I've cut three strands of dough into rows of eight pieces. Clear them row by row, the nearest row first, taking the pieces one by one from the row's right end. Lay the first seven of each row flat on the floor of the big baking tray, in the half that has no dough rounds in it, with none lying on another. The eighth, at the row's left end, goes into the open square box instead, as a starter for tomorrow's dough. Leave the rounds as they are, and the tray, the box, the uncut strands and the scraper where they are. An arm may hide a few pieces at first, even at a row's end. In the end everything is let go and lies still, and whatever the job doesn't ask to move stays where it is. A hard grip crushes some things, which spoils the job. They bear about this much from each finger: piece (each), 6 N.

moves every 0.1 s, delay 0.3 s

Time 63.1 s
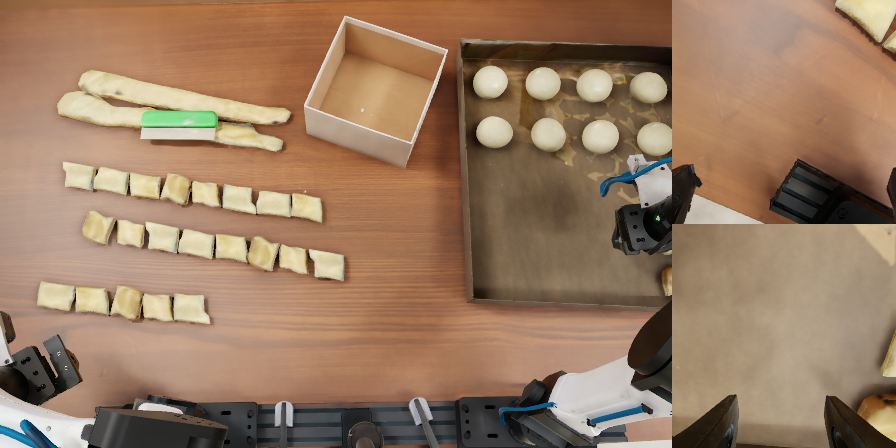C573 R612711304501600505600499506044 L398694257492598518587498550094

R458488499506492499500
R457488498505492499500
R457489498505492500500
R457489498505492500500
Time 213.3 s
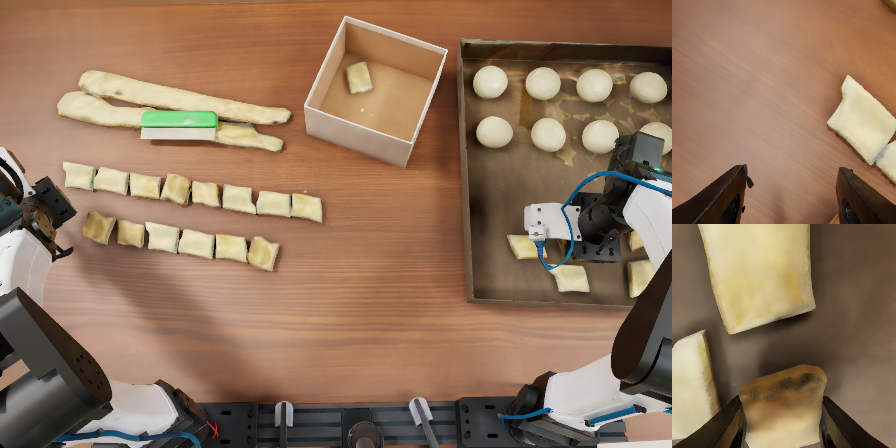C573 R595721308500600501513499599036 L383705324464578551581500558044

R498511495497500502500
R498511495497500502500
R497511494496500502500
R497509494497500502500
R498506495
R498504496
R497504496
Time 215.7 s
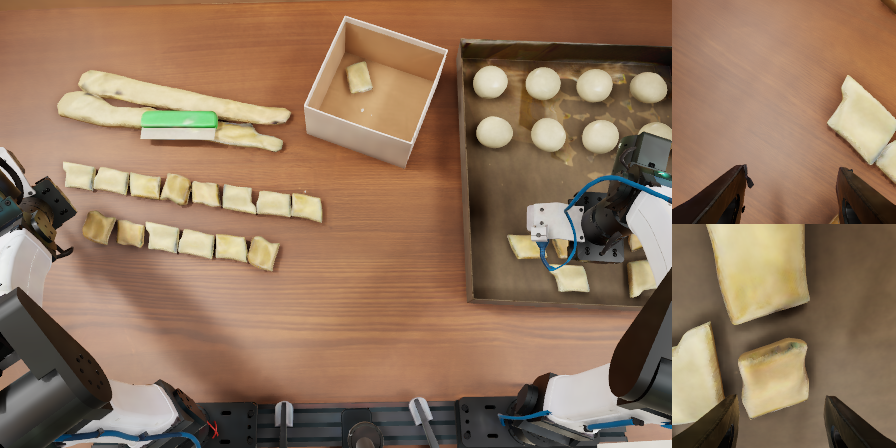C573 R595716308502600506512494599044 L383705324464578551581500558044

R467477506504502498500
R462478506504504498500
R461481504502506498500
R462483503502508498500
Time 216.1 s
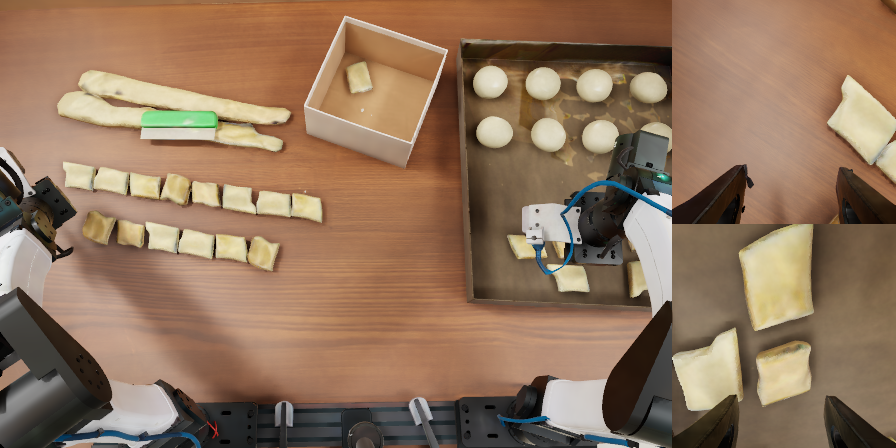C573 R589711307501600507510493599044 L383705324464578551581500558044

R463482504503509498500
R463480506504510498500
R462479507504510498500
R461480509504510498500
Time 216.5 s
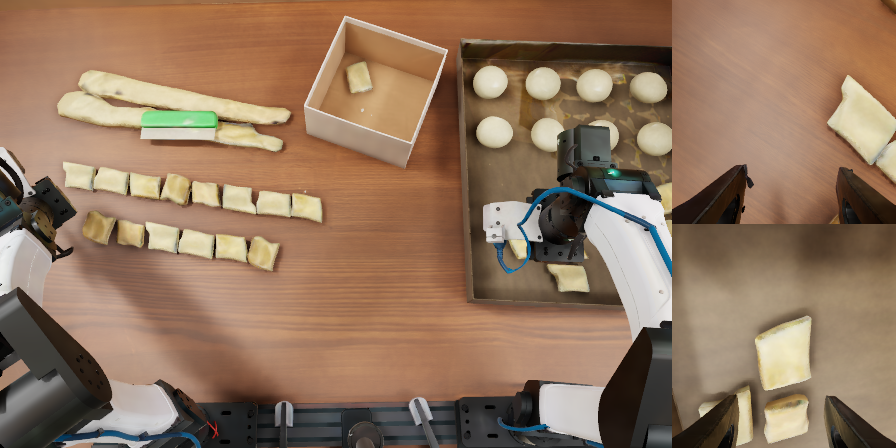C573 R575708306500600505509495599044 L383705324464578551581500558044

R461482508504510498500
R461487507503510498500
R460492506502511498500
R460495506501511499500
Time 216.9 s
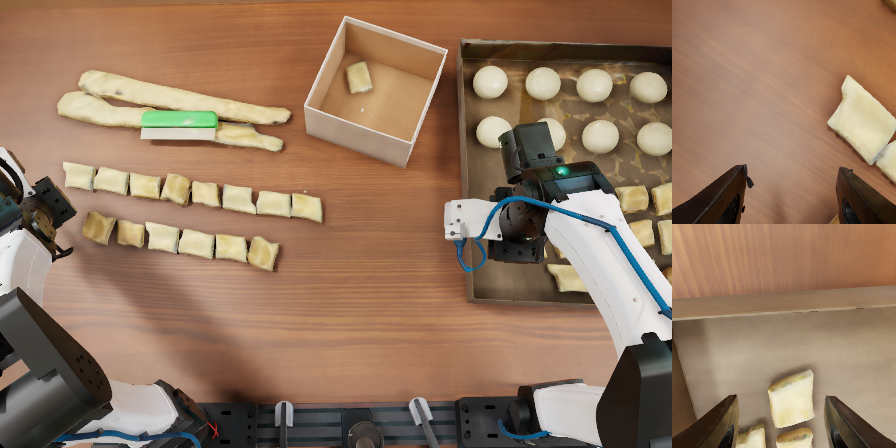C573 R561705306501600504513496599044 L383705324464578551581500558044

R460496506502511499500
R460497506502511499500
R458498506502510499500
R457498507502510500500
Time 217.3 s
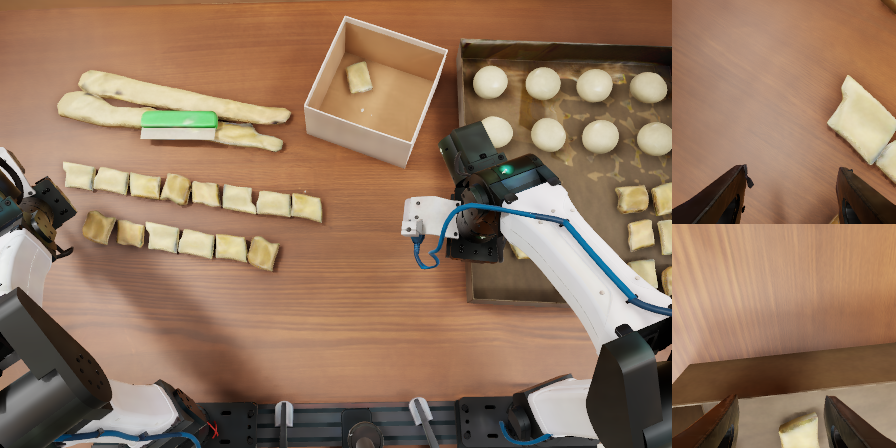C573 R547706306501600503517497598044 L383705324464578551581500558044

R457498507502510500500
R456498506502510500500
R455499505502509501500
R455499504502509501524
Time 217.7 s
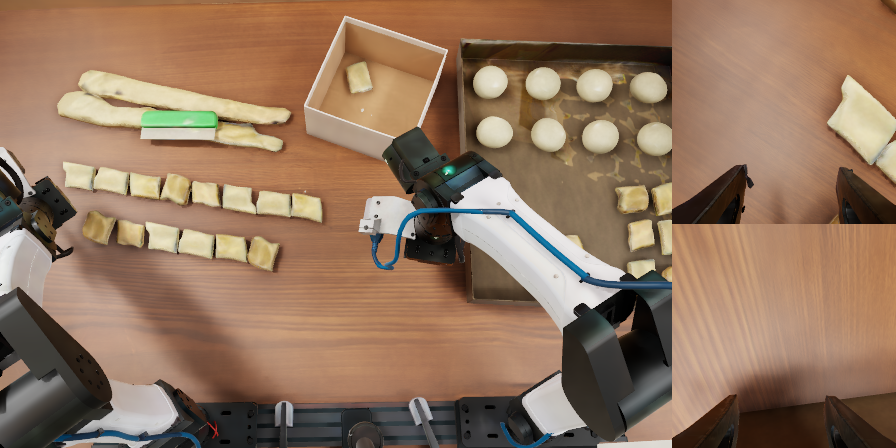C573 R533708306502600501522499597044 L383705324464578551581500558044

R455499504501509501524
R453499504501509502511
R453499503501508502500
R452499502501508502500
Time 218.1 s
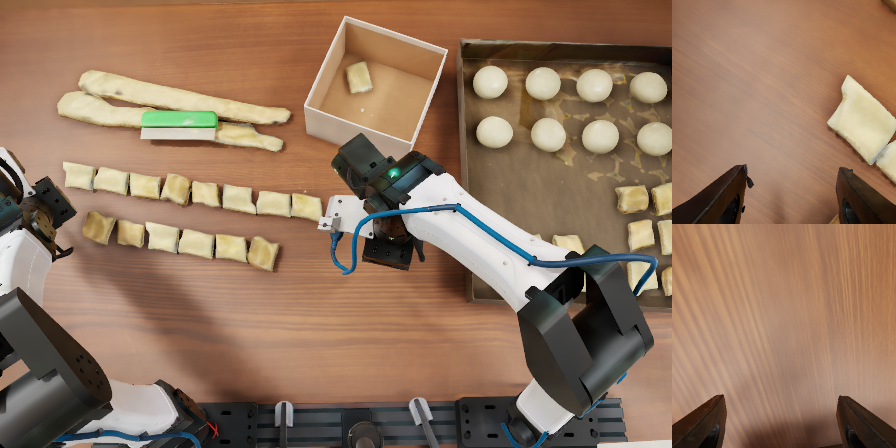C573 R519710306502600501527499596062 L383705324464578551581500558044

R452499501501507502500
R452500501500507502500
R452500500500507502500
R452501501500507502500
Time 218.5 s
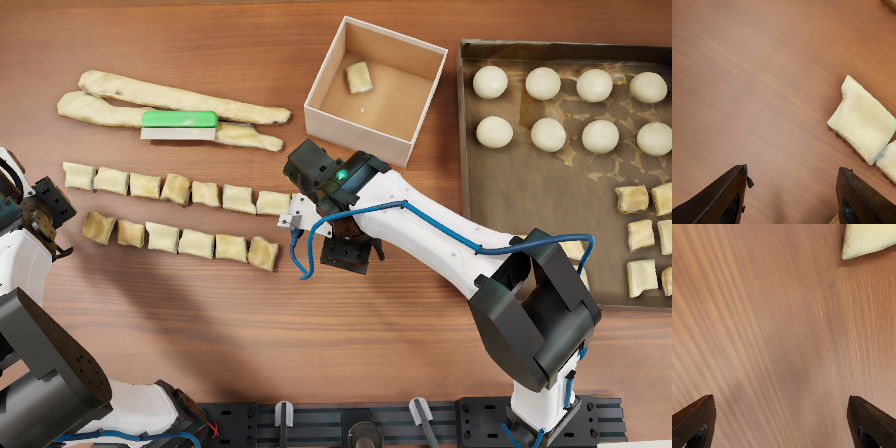C573 R505713307501600500532500595067 L383705324464578551581500558044

R451500500501506502500
R454500500501505502500
R459500500501505502500
R467499499501504502500
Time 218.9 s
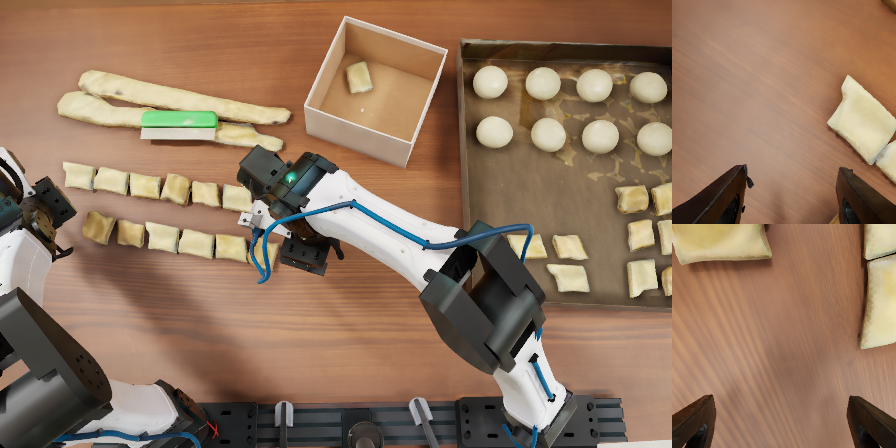C573 R491715307501600499535501594067 L383705324464578551581500558044

R472499500501504502500
R476498499501503501500
R479499499
R482499499
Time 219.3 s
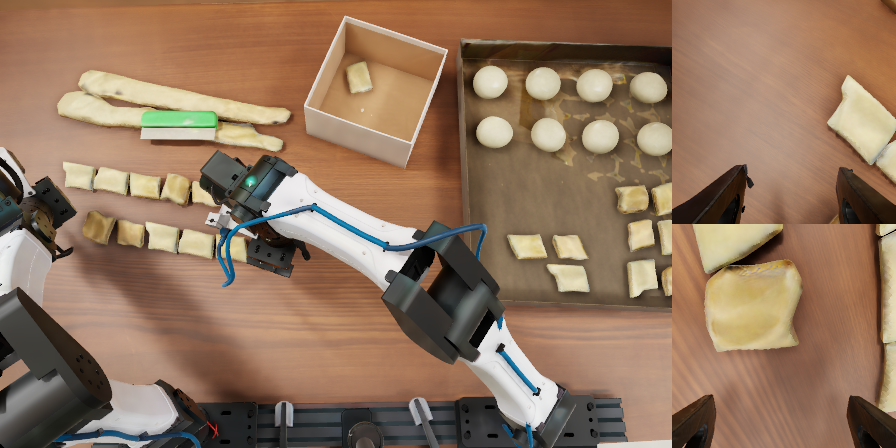C573 R480717307500600498538502593067 L383705324464578551581500558044

R484498499
R485497499
R485498498
R485498498
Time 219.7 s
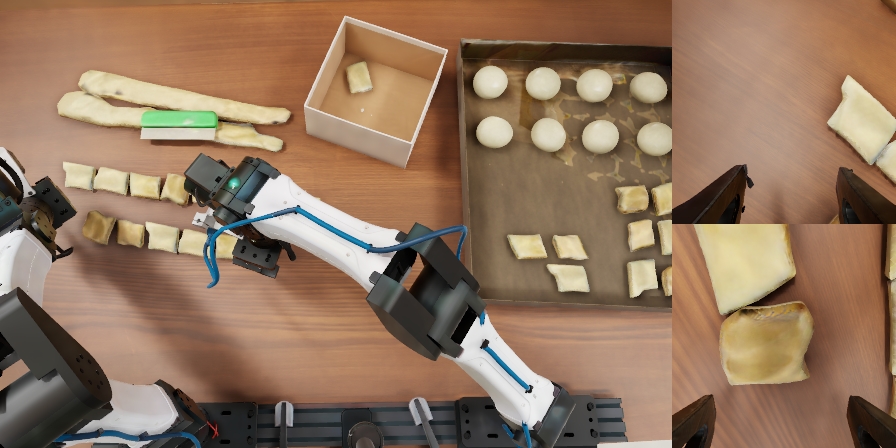C573 R475719307500600498539502592067 L383705324464578551581500558044

R487498498
R490497498
R492496498
R493495499
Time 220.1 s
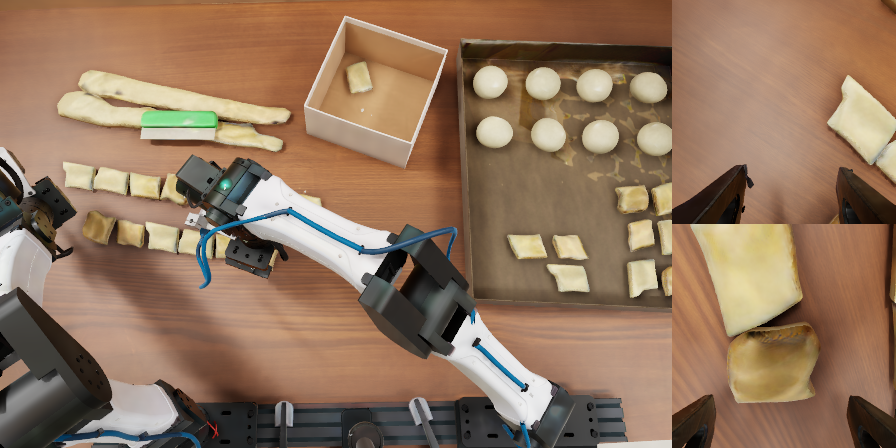C573 R472720307500600498539502592067 L383705324464578551581500558045

R492495499
R493495499
R494497498
R497498499
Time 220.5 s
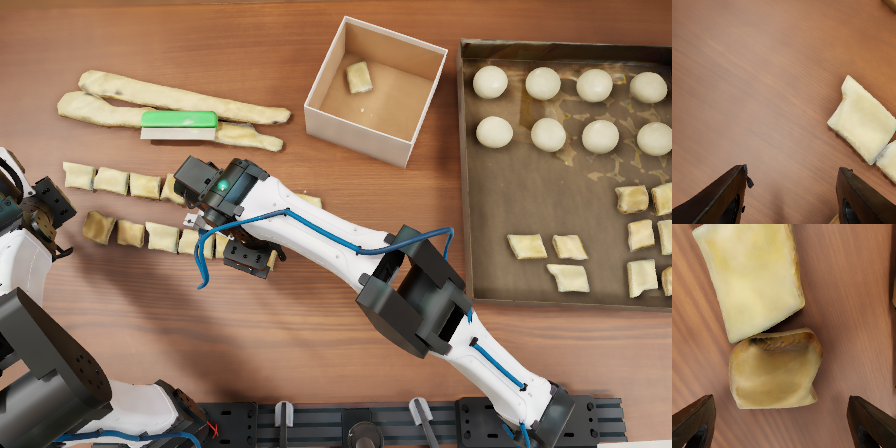C573 R471720307500600498539502592067 L383705324464578551581500558045

hold
hold
hold
hold
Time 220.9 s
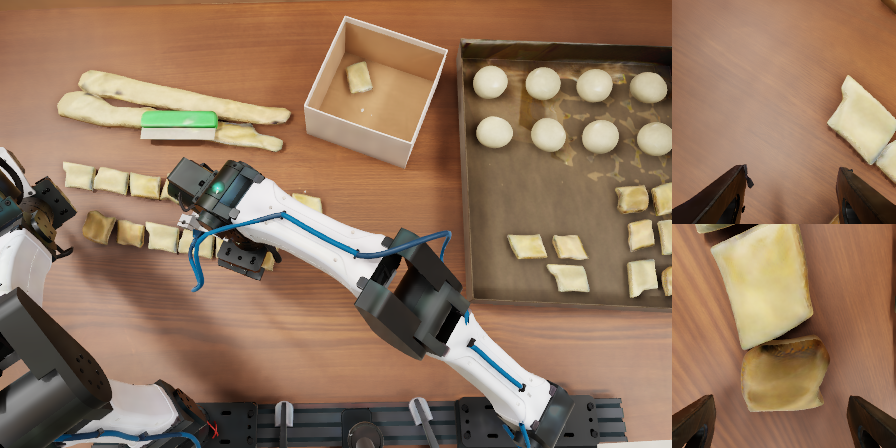C573 R470719306499600499540501592067 L383705324464578551581500558045

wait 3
R504510498500501499500
R507520496499503498500
R509526495498503497500
R508526495498503497500
R506521497499502498495
R507518497499501497495
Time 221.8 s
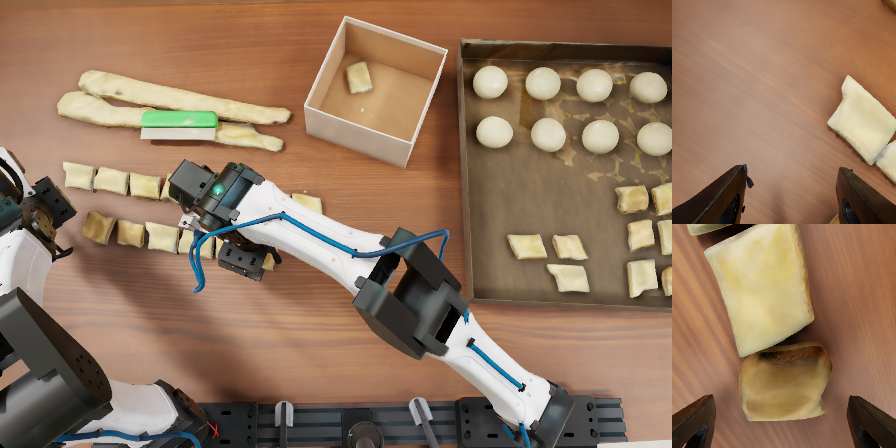C573 R470721306499600499541501591067 L383705324464578551581500558045

R504509499500501499495
R500502501501501501495
R500500500501500501495
R502501500500500500495
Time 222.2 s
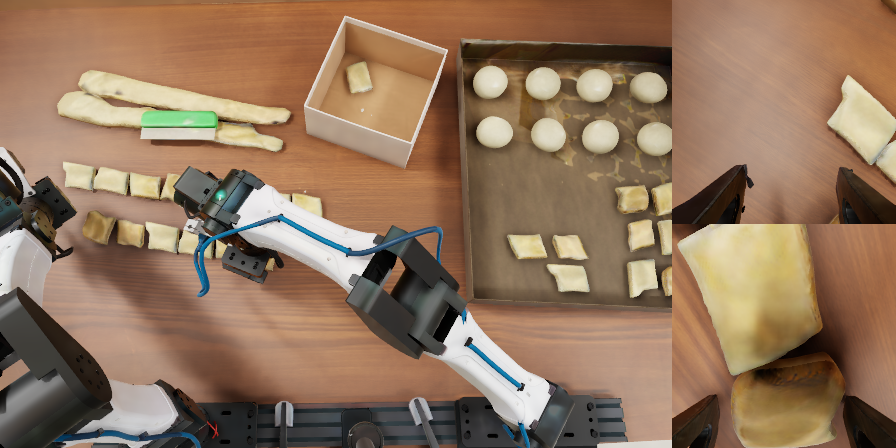C573 R470726306500600498543502590063 L383705324464578551581500558045

R502501499500500500495
R502501500500500500495
R502501500500500500495
R502501500500500500495
